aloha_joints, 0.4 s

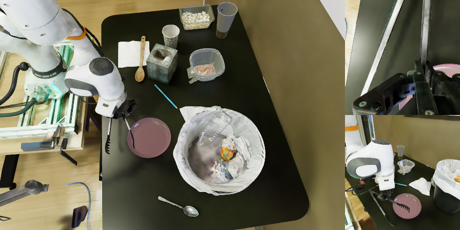R joints -55 13 13 -163 -31 177 58, 287 -187 74, 2 1 -100, 94 35 3, 9. Camera 464 -661 994, 2 45 -89, 100 -6 0
[-0.957, 0.233, 0.220, -2.849, -0.547, 3.090, 1.008, 0.10]

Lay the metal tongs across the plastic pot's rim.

[-0.955, 0.182, 0.220, -2.877, -0.541, 3.053, 0.985, 0.00]
